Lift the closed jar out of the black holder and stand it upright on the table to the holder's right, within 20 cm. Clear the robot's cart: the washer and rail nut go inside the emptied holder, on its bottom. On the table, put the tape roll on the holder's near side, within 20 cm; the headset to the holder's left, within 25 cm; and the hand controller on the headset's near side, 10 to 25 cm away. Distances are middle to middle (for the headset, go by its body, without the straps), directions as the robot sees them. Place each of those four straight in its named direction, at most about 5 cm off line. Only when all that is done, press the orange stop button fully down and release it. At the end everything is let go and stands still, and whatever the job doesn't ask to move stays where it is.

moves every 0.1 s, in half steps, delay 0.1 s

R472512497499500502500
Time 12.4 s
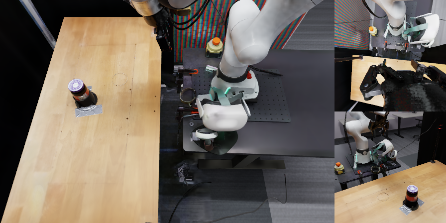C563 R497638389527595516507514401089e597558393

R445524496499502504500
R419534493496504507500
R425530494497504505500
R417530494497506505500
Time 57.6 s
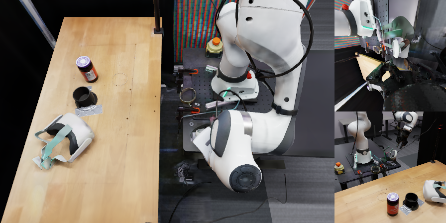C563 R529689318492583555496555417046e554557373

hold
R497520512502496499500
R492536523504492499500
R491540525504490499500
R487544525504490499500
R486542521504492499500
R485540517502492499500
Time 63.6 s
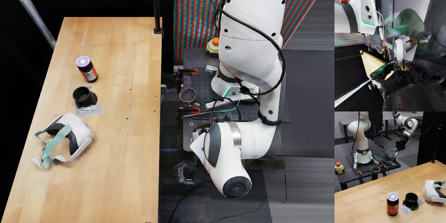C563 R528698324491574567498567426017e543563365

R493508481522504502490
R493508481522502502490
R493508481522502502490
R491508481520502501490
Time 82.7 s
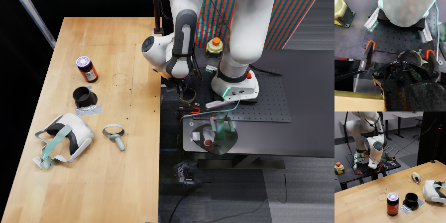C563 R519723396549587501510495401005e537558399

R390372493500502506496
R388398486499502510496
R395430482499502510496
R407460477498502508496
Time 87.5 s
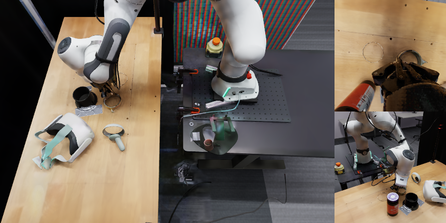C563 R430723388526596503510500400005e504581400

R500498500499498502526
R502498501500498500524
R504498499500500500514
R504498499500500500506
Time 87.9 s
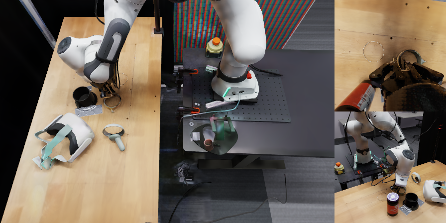C563 R430723388526597503510501400031e504581400

R504498499
R504498499
R504498499
R504498499
R504498499
R504498499
R504498499
R502498499
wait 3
R500448500
R502400501
R506356500
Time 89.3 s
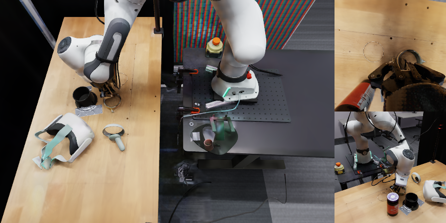C563 R429721388525597503510501401031e505580400

R515330498
R551346481497494497500
R587372463495486497500
R608428453493482496500
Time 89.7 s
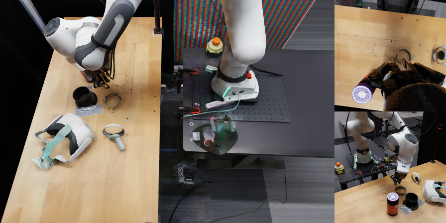C563 R429700387523597506512503401031e515571398

R617470449493480496500
R614496452493480496500
R585506463492484498500
R578508463492484500500
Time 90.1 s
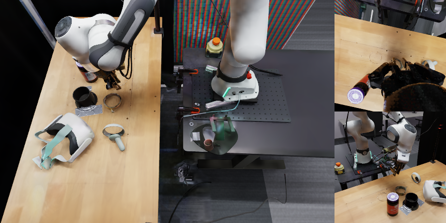C563 R445694380524597508521503402031e527562396

R575506460491484502500
R583506454491482502500
R567502460493484502500
R569500459493484502500
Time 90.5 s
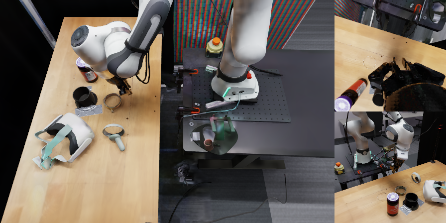C563 R456697375524597510528503404031e533559394

R572500457493484502500
R581502454491482502500
R564500461491484502500
R567498460493484502500
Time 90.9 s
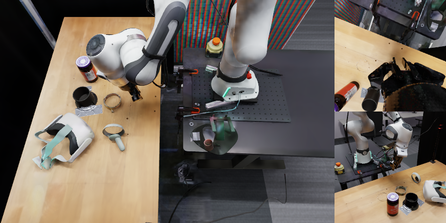C563 R467699370523597511536502407031e539557392

R569500459493484502500
R577502453493482502500
R563500459493484502500
R565500460493484502500
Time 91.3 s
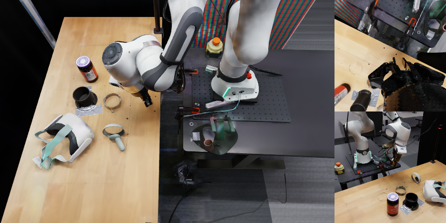C563 R478700364521597513543503410031e546555390

R567502458491484504500
R575506454491484502500
R560502460493486502500
R562504463493486502500
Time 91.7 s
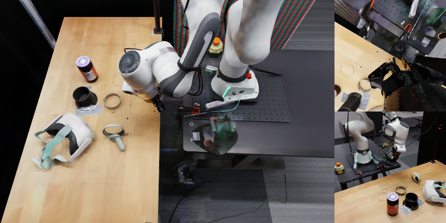C563 R489703359520597513550502413031e552554388

R564508461493488502500
R574514458493488502500
R559510464493490502500
R561516467493492502500
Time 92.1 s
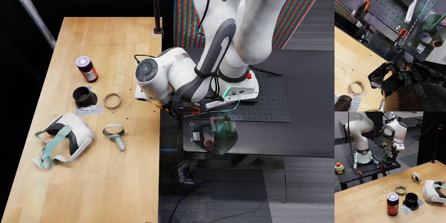C563 R500706355518597514555502416031e557554387

R562522469495494503500
R569528469496496501500
R557524472
R551524472
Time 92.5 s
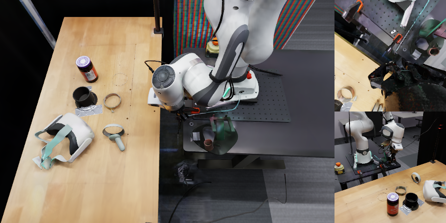C563 R510710353517597515558502419031e559553386

R540522474
R536522473494502500500
R532522473494502498500
R528520472494502498500
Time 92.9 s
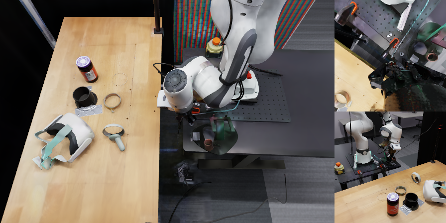C563 R517713353515598515559503419031e560554385

R524518471495502497500
R520516470495502497500
R519516470495502497500
R519514470495504497500
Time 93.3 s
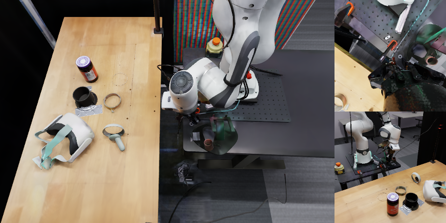C563 R520715353515598515560503420031e560554384

R519514470495504497500
R516512471495504497500
R510510472495502497500
R507506473495502497500
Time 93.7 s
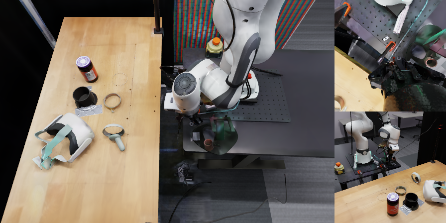C563 R523717352515598515559503420031e558554384

R503504472495502497500
R503504474495502497500
R503504474495504497500
R502502476497502495500
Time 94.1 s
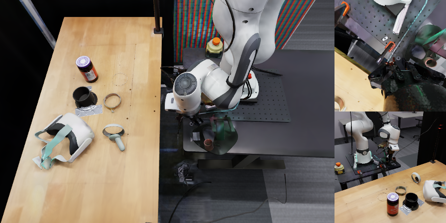C563 R523717351515598514559502419031e558554383

R499502479
R498500485
R498500491
hold
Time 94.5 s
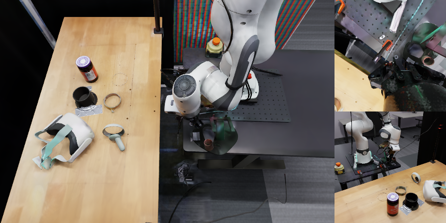C563 R523718349516598512558501419031e556554383

hold
R500498506
R498496506
R498496506
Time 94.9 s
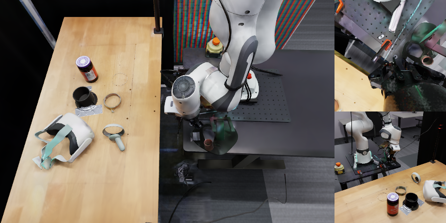C563 R523718348517598512558500419031e555554383

R497496505
R497498505
R497498505
R497498505
R497498503
R497498503
R497498503
R500516506
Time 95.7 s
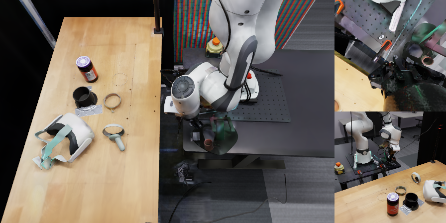C563 R523718348517598513558500419031e555554383

R502530509
R504534509
R509542505
R515546500
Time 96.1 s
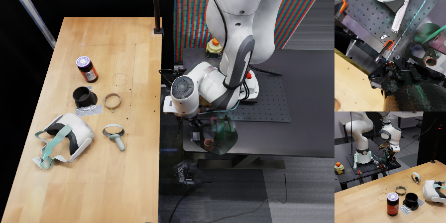C563 R522719350516598514560502420031e552555383

R515544498
R516538494496504499500
R515536492496504499500
R515534492496504501500
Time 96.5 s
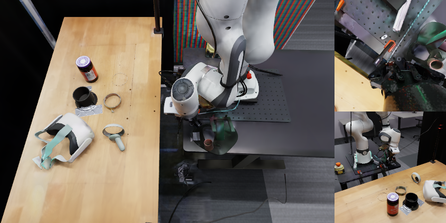C563 R523723352517598515560502420031e545557382

R513530489
R516528486
R516524486
R515522483
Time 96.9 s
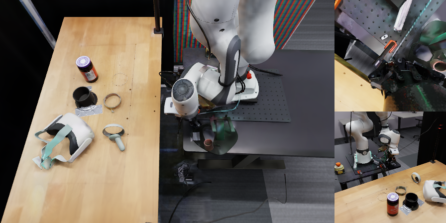C563 R523726352516598514559502419031e541558382

R514522485
R513520483
R513518483
R511514482
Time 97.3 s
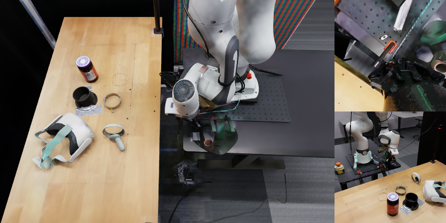C563 R523727353516598514559502419031e539559381

R511514482
R510512484
R510512486
R506508491
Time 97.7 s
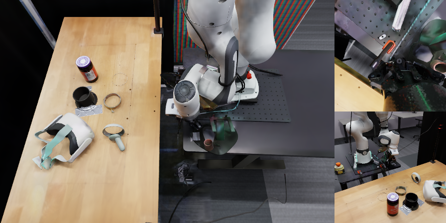C563 R524728351516598513559501419031e538559381

R503506495
hold
hold
hold
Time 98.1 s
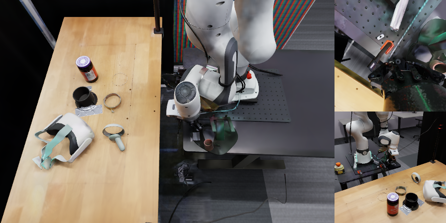C563 R525729351516598513559501419031e537560380

R499502498499500498470
R499502498499500498470
R500500500500500500473
R500500500500500500482
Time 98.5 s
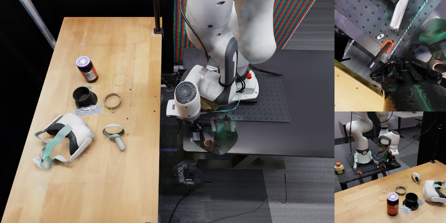C563 R525728350516598513559501419019e537560380

R500500500500500500482
R500500500500500500482
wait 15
R500486500
R500474500
R496444499
R489414503
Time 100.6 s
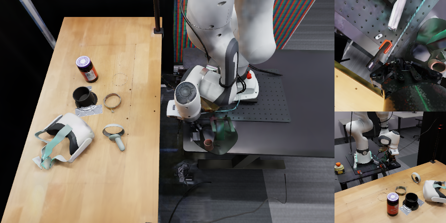C563 R525728349517598511557500418019e539559380

R461382512503496503490
R437362520504494507490
R417378529504494509490
R412402534502494507490
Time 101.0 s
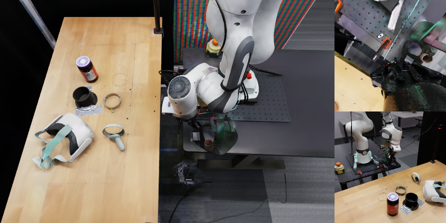C563 R520715347518598512557499418019e555554383

R413428539
R439454533
R437468533500496500490
R433474532498496499490
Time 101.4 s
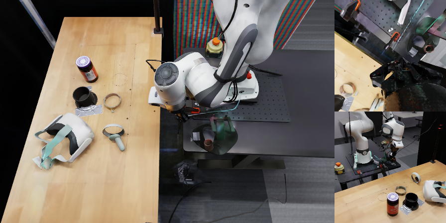C563 R507705350514598511557501418019e565553386

R423476533498496501490
R439482527
R437486526498496499490
R431490525496494499490
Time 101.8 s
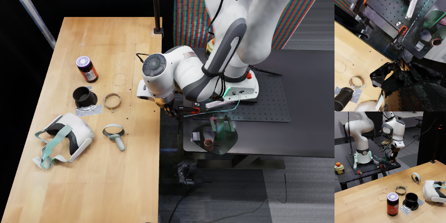C563 R496702354511599510557502418019e563553387

R418490526496494501490
R436494522496496501490
R430496520495496503490
R426496519493494504490
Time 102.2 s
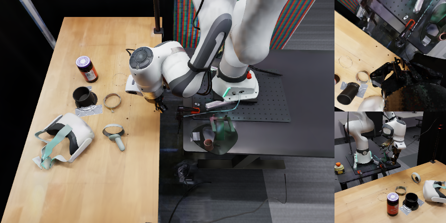C563 R485701358509599508557502418019e556554388

R413494522493494504490
R431494519495494503490
R427496517495494503490
R422496518495494505490
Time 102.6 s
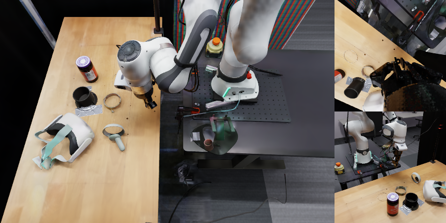C563 R475700360506600506557502418019e551554389

R412494520492494506490
R431494517493494504490
R427494517493494504490
R422494518495494505490
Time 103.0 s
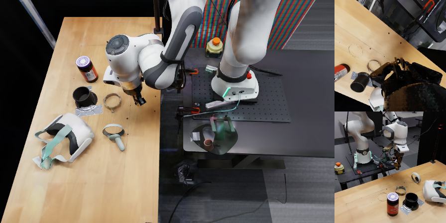C563 R463699363503600503557501418019e544556391

R411492522494494507490
R429494516495494505490
R425494517494494507490
R421492516494494507490
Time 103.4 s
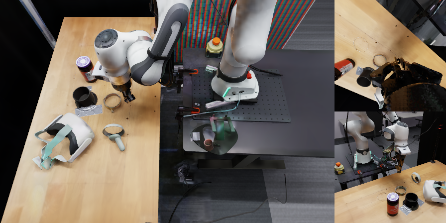C563 R452699366500600501556501417019e538557393

R410490519492494508490
R428490514495494505490
R425492515495494505490
R419492515494494507490
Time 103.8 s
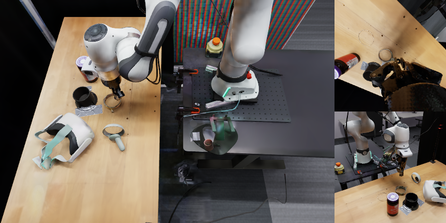C563 R441698369496600499556501417019e532560395

R408488517492494508490
R428490514494494507490
R424490515492494506490
R420488513492494506490
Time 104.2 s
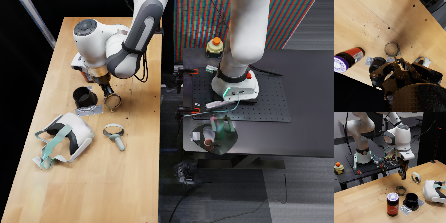C563 R429698372492600496556501417019e526563397

R407486516492494508490
R427488511492494506490
R423494510493494504490
R419498509493494504490
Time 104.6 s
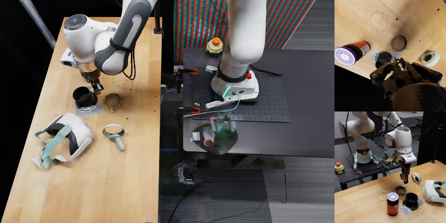C563 R419697375489599494556501417019e521566399

R412498509492494506490
R428498507493494504490
R438506506495494503490
R449510503496494501490
